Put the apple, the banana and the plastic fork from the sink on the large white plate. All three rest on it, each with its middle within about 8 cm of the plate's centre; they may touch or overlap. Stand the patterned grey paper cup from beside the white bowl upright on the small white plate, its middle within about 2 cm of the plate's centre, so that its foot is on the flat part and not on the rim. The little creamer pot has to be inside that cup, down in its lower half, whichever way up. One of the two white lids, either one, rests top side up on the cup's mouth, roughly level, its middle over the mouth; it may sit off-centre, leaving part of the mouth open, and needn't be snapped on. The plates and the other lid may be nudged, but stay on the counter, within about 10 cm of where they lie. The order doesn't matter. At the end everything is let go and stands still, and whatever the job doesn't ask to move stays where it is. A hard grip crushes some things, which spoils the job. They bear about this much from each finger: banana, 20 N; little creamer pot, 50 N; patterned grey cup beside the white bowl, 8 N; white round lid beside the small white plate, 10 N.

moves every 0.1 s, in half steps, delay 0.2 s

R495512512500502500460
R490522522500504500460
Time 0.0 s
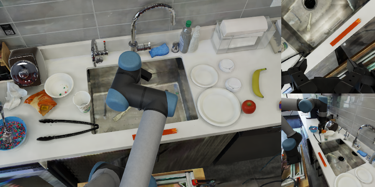C561 R494769383498600496583499445085

R477554550500508500460
R468576569502512499460
R459602589502514499473
R456608594501516498486
R455618592499516498500
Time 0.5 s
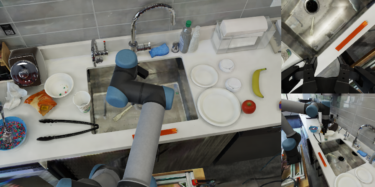C561 R490781396499600498579500439029

R458622587499518498500
R463632575500518500500
R465638568500518500500
R471644552500510500500
R475648544
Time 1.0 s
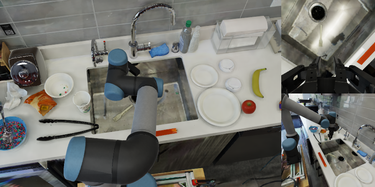C561 R481808417500600500570500429028

R483654528
R487656520
R491658507
R494658500
R498650492
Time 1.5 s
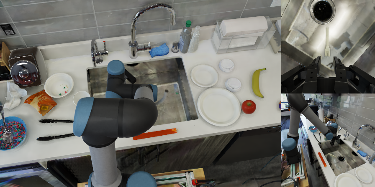C561 R477839425500600501569501427028

R497642490
R499604490
R499572490
R500532494
R498516494
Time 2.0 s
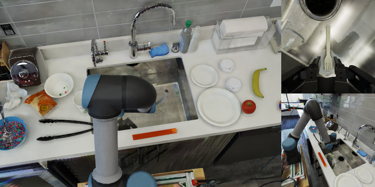C561 R477869425500600500569501428028

R499504496
R499502496
R501502496
R501502496
R499502496
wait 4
R508514506
R516526514
R519544517
R517552516
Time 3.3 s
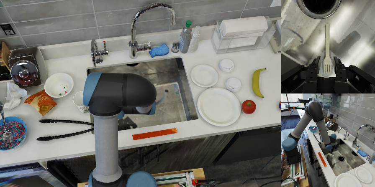C561 R477872425500600500569500428028

R509546510
R506534507
R503514503
R502506506
R502498506
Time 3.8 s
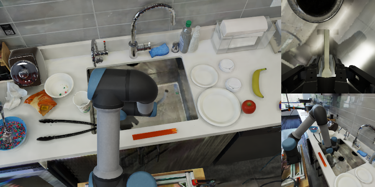C561 R480882427500600499569500428028

R502498506
hold
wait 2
R501498502500498500472
R501498502500498500472
R501498502500498500473
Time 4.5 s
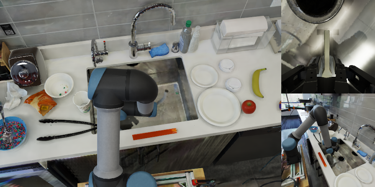C561 R480882427500600499569500428026

R501498502500500500488
R501500502500500500490
R500500500500500500490
R500500500500500500490
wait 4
R500486500
R500470500
R501430502
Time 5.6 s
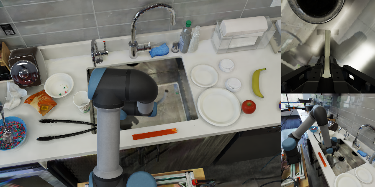C561 R480882427500600499570500428010

R499402504
R500372506
R499362504
R502354506
R504354507
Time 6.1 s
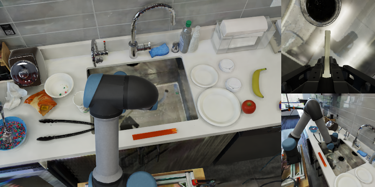C561 R480862428500600499569500428010

R528362504
R549368498
R588394494502492499490
R609416490502484499490
R633456485500480500490
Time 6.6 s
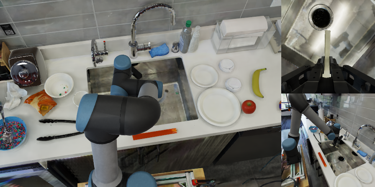C561 R486831429500600499570500428010

R638478480500480500490
R643496476500482500490
R643498476500482500490
R642500479500484500490
R642502479500482500490
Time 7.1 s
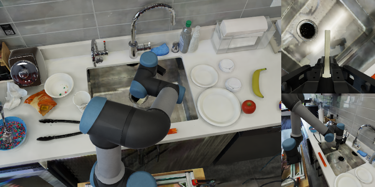C561 R520822424500600500580500440010

R642502479500484500490
R643502478500482500490
R643502478500484500490
R643502478498482501490
R644502480498484501490
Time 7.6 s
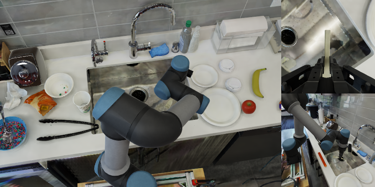C561 R550822420500600500587500451010

R642502481500482500490
R642502481501484502490
R642504479501482502490
R643504478498484501490
R642504479500482500490
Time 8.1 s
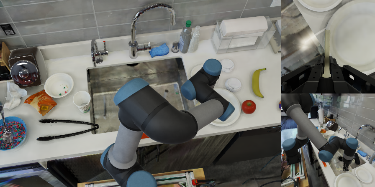C561 R583822415500600500593500463010

R632504481500484500490
R622504482501486502490
R588504488500490500490
R558504492500494500490
R522504498
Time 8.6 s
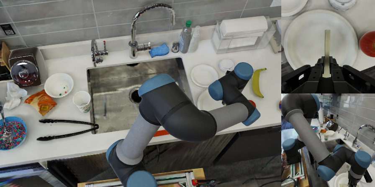C561 R613822411500600500597500474010

R510504499
hold
hold
hold
hold
hold
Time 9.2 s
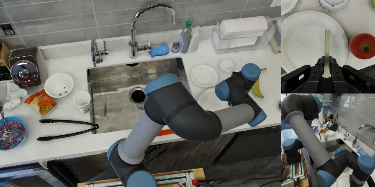C561 R618822410501600500597499476010

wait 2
R503510503
R504518507
R510542514
R511558518
R508560514
R503548510
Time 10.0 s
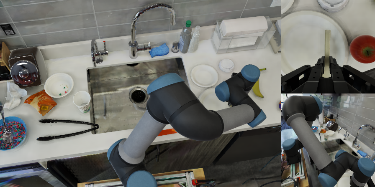C561 R620829411500600500597500476010

R499532504
R497526503
R494514502499500502514
R495508504499500502514
R495504504501498502514
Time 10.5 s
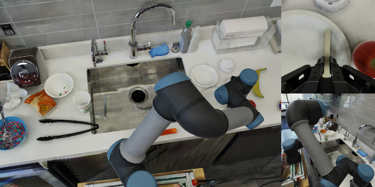C561 R621836412501600500597499476010

R495504504500498500505
R496502501
R496502501
hold
hold
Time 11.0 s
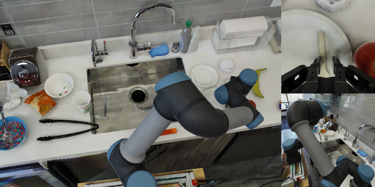C561 R621837413500600499597500477024

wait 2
R498484499
R498468499
R491424498
R484392501
R454370500
R430374501
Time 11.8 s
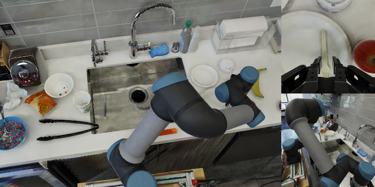C561 R619826412499600499597501477024

R407402501502482499522
R399428502504464499522
R377458499504452501521
R360466498504454501509
R348476497502456501500
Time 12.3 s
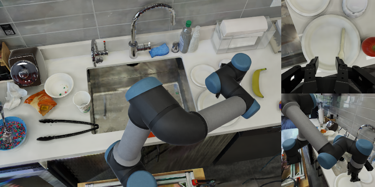C561 R601807413499600500600501491041

R348478497502460501500
R348480497502462501500
R348480497502462501500
R348480497502460499500
R348482497502460499500
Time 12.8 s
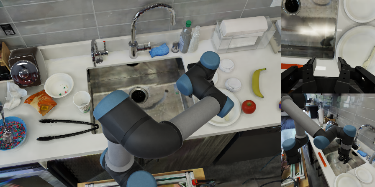C561 R567802412498600502597502524046

R348482497502460501500
R348482497502460501500
R348484497502460501500
R345486496504460501500
R347490496502458501500
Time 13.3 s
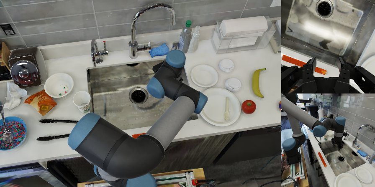C561 R528798412496600503583502556046

R347492496502458501500
R348494497502456501500
R346494498504456501500
R346496498504454501500
R348498497502454501500
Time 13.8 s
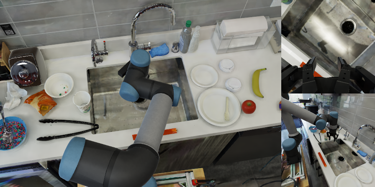C561 R493797411494600503559501581046

R348502497501454504500
R348504499501456504500
R348506499501456504500
R348506499501456504500
R346510500500456506500
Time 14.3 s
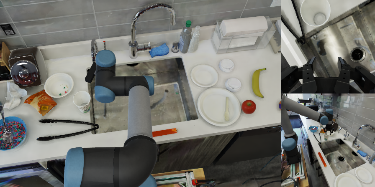C561 R461798410491600502530501595046

R347512502500456506500
R349516501499454504500
R348516499499452504500
R348520499499452504500
R348520499500452506500
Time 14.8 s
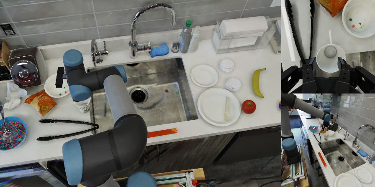C561 R423801410488599497490502600046

R350524499500452506500
R349526497500450506500
R349528497499450504500
R349528497499450504500
R358528499497454505500
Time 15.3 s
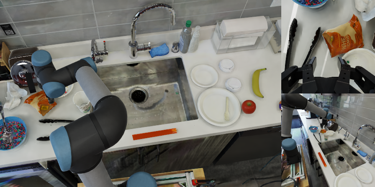C561 R392807410485599491457501590046

R368526498497456505500
R404520498499468504500
R435512498501478502500
R473504499501490502500
R488500501
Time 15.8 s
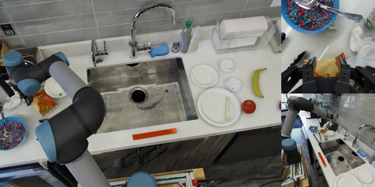C561 R362813409486598486429500570046

hold
hold
hold
R496502499500496506492
R492508494497492513492
R482516486495480526493
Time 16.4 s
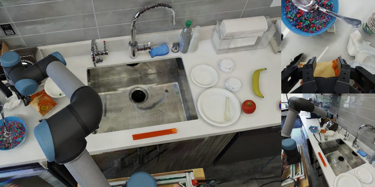C561 R361813409486598485427500569046

R476522482494472537500
R473524479492468546500
R476526480492468546500
R479526483493470541500
R481524485494472537500
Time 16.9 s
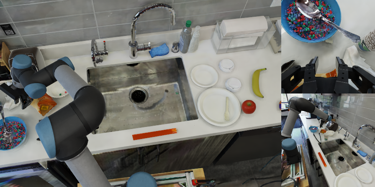C561 R355818405462589475417480553038

R478534481494484524500
R473544479497492511500
R474548480
R478540481
R488524489
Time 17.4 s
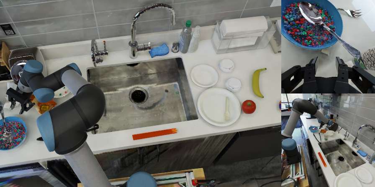C561 R350824401451581467416467543038

R496512493
R501504498
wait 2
R492516494
R484528488
R481534485
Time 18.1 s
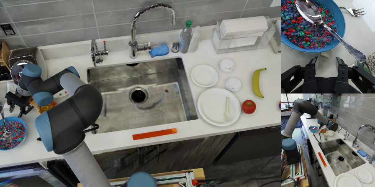C561 R348829399451581467416467543038

R482530486
R484526488
R487522489
R490518493
R490516494
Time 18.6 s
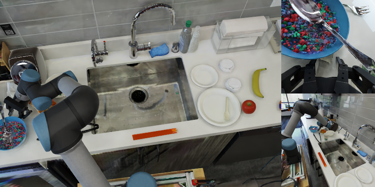C561 R344835396451581466416467543038

R493510496
R496504499
R500500500
hold
R509490502
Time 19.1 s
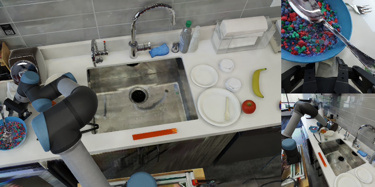C561 R343837395451581467416467543038

R505492505
R503492503
R501496504
R501496504
R501496502500500500462
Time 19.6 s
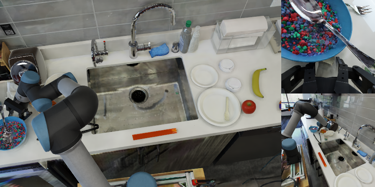C561 R344837395451581466416467543038

R501496502500500500462
R501496502500500500464
R499496502500500500474
R499496502500500500473
R499498502500500500473
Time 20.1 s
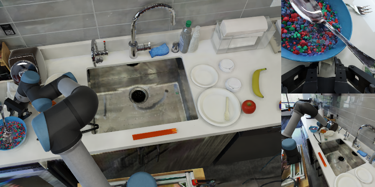C561 R344836395452581466416467543026

hold
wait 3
R505494505
R509490510
R514482513
R514478513
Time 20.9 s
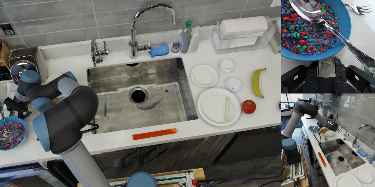C561 R344836396452581466416467543026

R521464515
R526458518
R525460516
R519470509
R509484504
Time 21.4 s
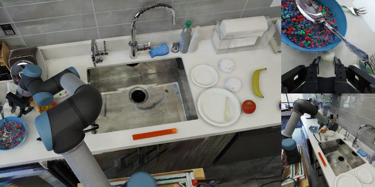C561 R349828400452581466416467543026

R504494501
hold
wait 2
R506492498499504498490
R512482499499508496490
R527454501498518492490
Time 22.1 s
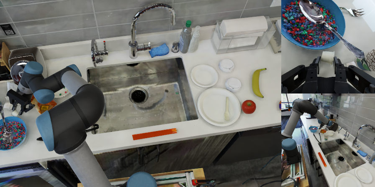C561 R350826401452581466416468543026

R540434503499526488490
R559416504498534484490
R573412506498538484490
R579426509496536485490
R580442511496532487490
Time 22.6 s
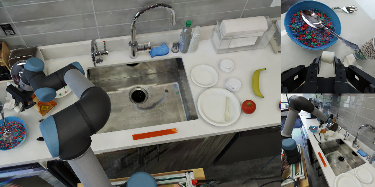C561 R361811401453585475424476560026

R569464509498534484490
R560474508497540482490
R574486510495554476490
R594490515494562473490
R616494521494566471490
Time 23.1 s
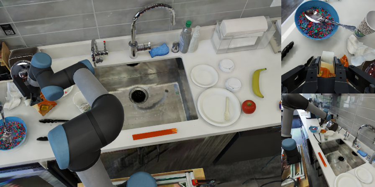C561 R377802404459590486444487582026

R623496523494566471490
R629498522494566471490
R629498522493566469490
R629498522493566469490
R629498522494566471490
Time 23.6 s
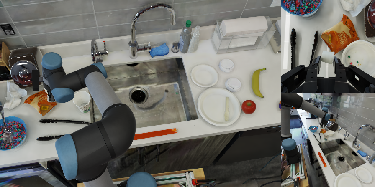C561 R405801409478598499492500600026

R615500517497560474490
R602500515495552476490
R569500509498536484490
R547500505497524488490
R519500503499510496490
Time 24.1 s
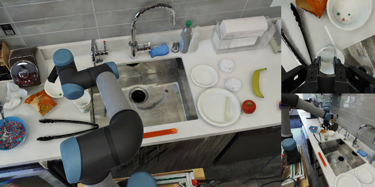C561 R430800413499600500536501593026

R509500502
hold
hold
hold
R498516499
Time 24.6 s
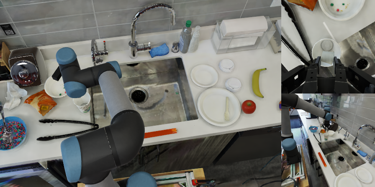C561 R432800413500600499540501592026

R497530497
R499556496
R499570496
R499566498
R499550498
R499536498
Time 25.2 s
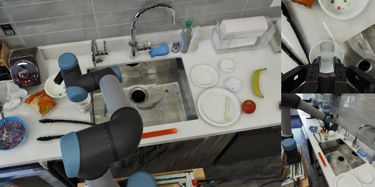C561 R432809413500600500540500592026

R499532496
R499520498500500500514
R498512499500500500506
R498506499499500498506
R499504496
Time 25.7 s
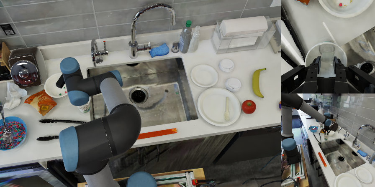C561 R432816413500600500540500592029

hold
hold
hold
hold
hold
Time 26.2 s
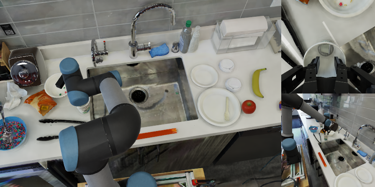C561 R432816413501600500540500592032

R500488500
R500474500
R504452499
R510440497
R515450496505500511500
R517468495510500522500
